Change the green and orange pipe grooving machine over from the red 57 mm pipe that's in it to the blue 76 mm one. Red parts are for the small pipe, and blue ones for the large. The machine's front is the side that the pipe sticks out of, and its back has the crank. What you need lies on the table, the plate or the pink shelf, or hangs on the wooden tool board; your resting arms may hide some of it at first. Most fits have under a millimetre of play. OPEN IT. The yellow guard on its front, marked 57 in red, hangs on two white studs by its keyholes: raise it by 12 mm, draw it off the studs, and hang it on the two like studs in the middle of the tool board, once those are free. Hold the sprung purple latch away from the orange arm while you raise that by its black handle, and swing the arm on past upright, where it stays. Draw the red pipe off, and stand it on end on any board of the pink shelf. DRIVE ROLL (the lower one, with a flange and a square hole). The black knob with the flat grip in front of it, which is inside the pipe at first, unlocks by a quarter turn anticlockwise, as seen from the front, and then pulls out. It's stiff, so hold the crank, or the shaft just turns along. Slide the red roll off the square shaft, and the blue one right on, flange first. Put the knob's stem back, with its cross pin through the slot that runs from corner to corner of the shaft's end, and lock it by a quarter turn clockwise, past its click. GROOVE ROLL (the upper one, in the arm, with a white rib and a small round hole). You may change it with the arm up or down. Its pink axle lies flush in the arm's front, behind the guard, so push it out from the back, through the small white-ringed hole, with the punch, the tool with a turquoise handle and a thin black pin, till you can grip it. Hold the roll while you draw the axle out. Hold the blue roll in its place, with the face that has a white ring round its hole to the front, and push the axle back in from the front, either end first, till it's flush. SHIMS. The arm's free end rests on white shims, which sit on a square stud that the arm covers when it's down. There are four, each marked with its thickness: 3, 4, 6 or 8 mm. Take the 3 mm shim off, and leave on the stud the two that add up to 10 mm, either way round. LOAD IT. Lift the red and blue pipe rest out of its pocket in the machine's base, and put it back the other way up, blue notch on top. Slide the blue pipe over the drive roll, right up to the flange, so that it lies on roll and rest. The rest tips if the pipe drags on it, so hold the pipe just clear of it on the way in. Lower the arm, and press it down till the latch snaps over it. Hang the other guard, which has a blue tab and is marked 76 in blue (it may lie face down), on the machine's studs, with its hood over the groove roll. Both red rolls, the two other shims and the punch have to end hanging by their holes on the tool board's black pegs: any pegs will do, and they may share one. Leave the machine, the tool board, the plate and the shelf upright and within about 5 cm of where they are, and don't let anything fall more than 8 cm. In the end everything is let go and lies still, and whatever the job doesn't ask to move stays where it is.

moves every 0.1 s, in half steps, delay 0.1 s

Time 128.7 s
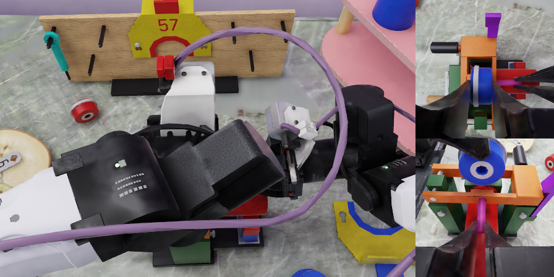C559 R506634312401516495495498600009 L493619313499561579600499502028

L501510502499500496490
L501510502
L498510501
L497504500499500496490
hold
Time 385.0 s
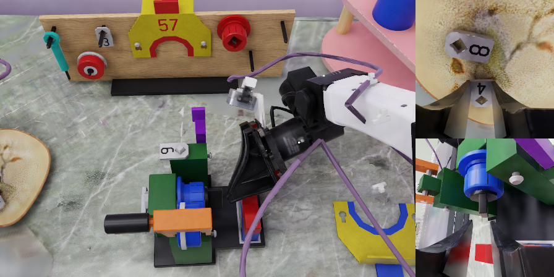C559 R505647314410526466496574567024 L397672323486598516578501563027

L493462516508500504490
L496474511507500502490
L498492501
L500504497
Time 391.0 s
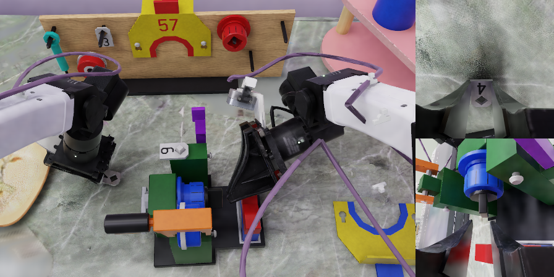C559 R505647314410526466496574567024 L446673333469594511526497597027

hold
hold
hold
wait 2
L501498502500500500530
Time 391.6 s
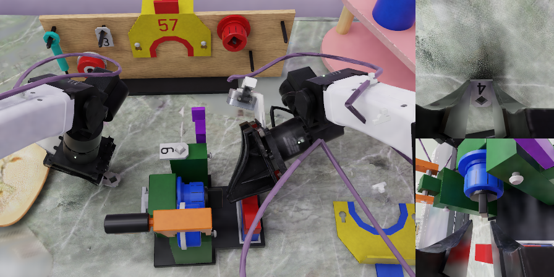C559 R505647314410526466496574567024 L445673333468594510526498597027

L501498502500500500530
L501498502500500500524
hold
hold
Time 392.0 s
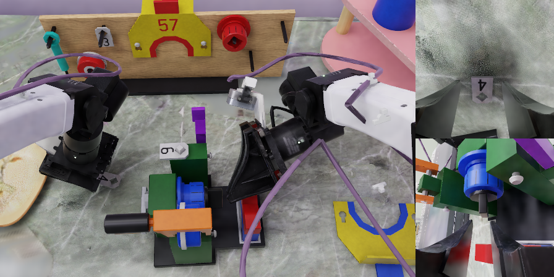C559 R505647314410526466496574567024 L445673332468594510526498597056

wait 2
L501498504
L501498504
L510476502
L517454499
L521448504506518498500
L523450510507534497500
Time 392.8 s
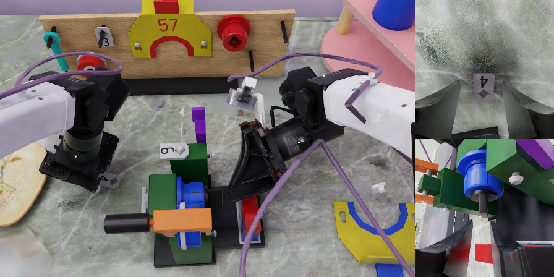C559 R505647314410526466496574567024 L446671332468594509526500596056

L515460509510546497500
L512464511512554496500
L512472511513560494500
L513480510512562493500
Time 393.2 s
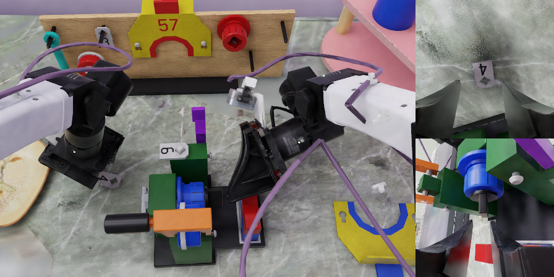C559 R505647314410526466496574567024 L448667332470594514540499592056

L514484511512562493500
L514484514514562492500
L513482516514562492500
L514480517515562490500
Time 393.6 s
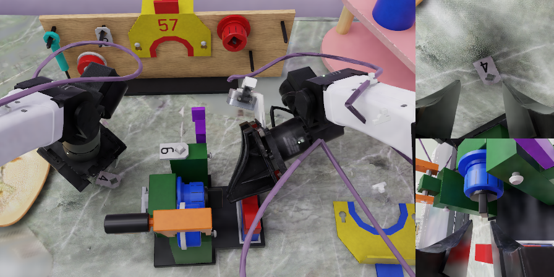C559 R505647314410526466496574567024 L448666330475594522563498578056

L515478519517564492500
L515480519517564492500
L512480518517564492500
L512480521518562491500
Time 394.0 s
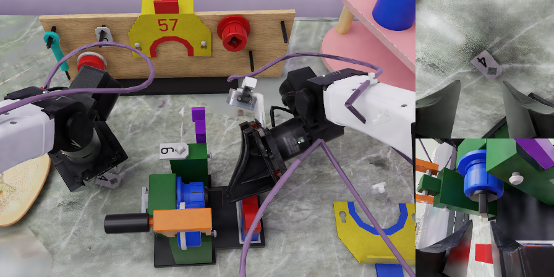C559 R505647314410526466496574567024 L449666329485594530584497554056

L511480520518562491500
L512478521518562491500
L513478523518562491500
L513478523520564489500
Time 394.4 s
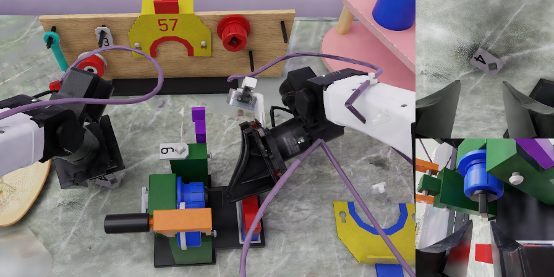C559 R505647314410526466496574567024 L450665329495594534595495529056

L509480521517558492500
L504480517515552493500
L505480522515538493500
L506482521515524493500
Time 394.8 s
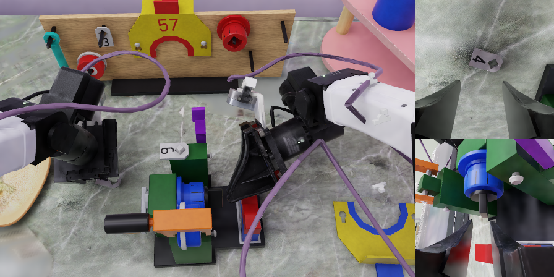C559 R505647314410526466496574567024 L449665328503594534600495506056

L508482522515514490500
L509482521515510490500
L509480521515508490500
L509480521515506490500
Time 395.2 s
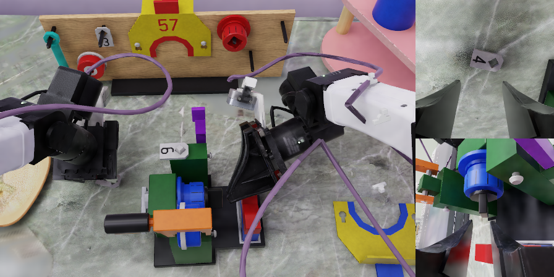C559 R505647314410526466496574567024 L449665329505594534600495499056

L508482519514504492500
L507486518509502492500
L503496510505500496500
L503502503
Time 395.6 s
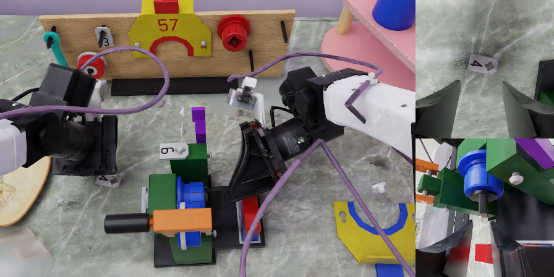C559 R505647314410526466496574567024 L450663331509591540600491496056

hold
L500504497
L499504496
L499504496
L499504496
L500504497
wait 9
L503502497500518500500
L507500497502534499500
L507498497503550497500
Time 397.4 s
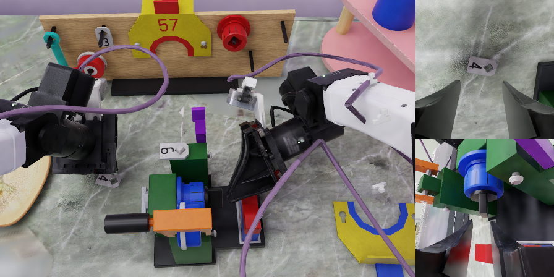C559 R505647314410526466496574567024 L450663331510591540599491497056

L507498497505560496500
L503498497506564498500
L503496497507568497500
L505496496507570497500
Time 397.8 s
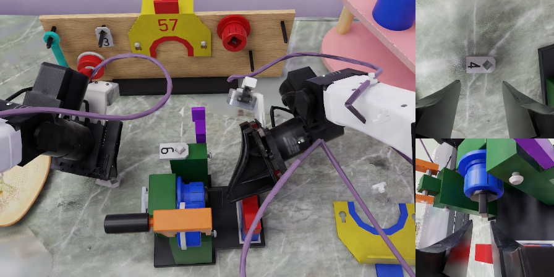C559 R505647314410526466496574567024 L451663330520591537595490472056

L505498496506570498500
L505498496506568498500
L505498496506568498500
L506492501506566495500
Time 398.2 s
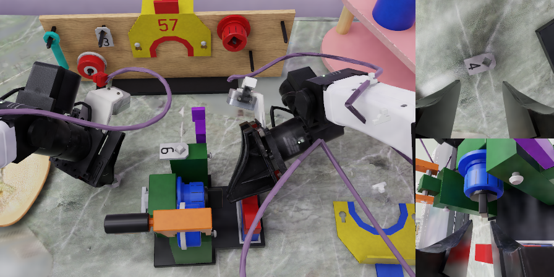C559 R505647314410526466496574567024 L450664329530590531583491445056

L505486506508566494500
L506482511509566492500
L508482509511566491500
L507486505511566491500
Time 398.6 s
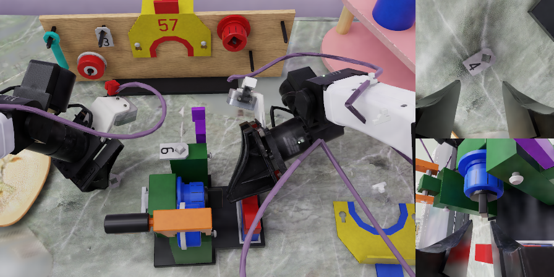C559 R505647314410526466496574567024 L449664329537590523568491427056

L505486503509566492500
L505486503508564491500
L504486505508564491500
L504488502508564491500
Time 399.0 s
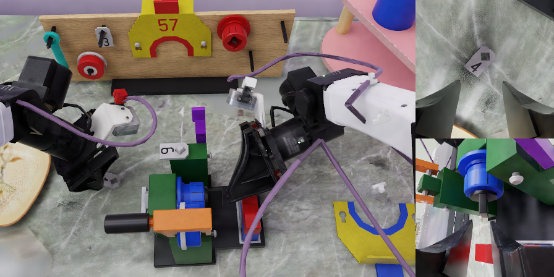C559 R505647314410526466496574567024 L448665329543589513542493409056

L503488500507564489500
L500490500508564491500
L496492501507564492500
L494492499507564492500
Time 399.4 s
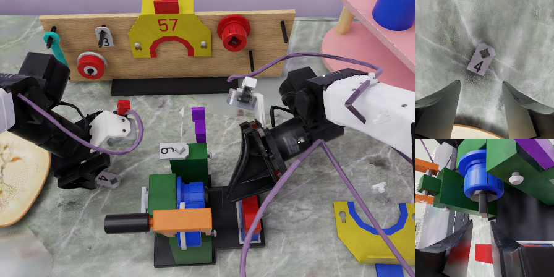C559 R505647314410526466496574567024 L447665330546589503516496401056

L494492499507564492500
L496494498505554491500
L497494500502544490500
L500496503502536490500
